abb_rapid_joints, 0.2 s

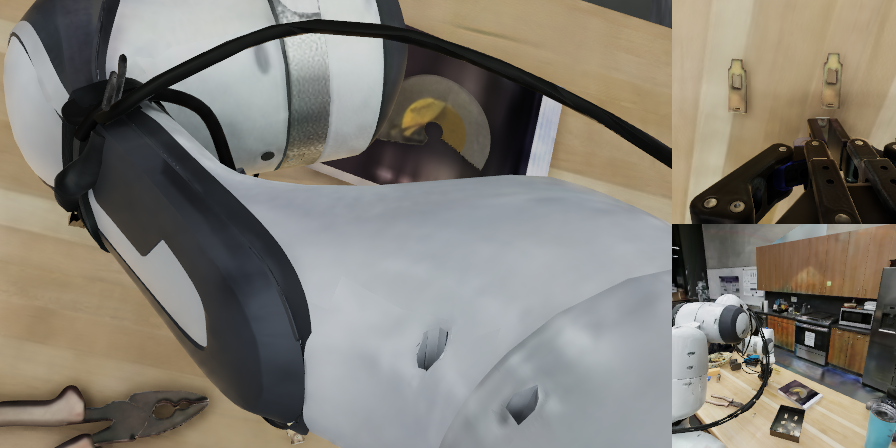R joints 8 15 4 -116 1 128 102, 564 124 15, -7 1 -100, 100 0 -7, 11. Camera 297 206 695, 27 -27 -92, -7 -96 26
MoveAbsJ [7.9,15.0,4.3,-116.1,0.6,128.3,101.8], vmax, fine, tool0;
g_MoveTo 11.2;

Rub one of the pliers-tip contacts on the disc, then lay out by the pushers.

MoveAbsJ [8.3,14.3,4.0,-116.5,-0.8,129.2,102.8], vmax, fine, tool0;
g_MoveTo 0.0;
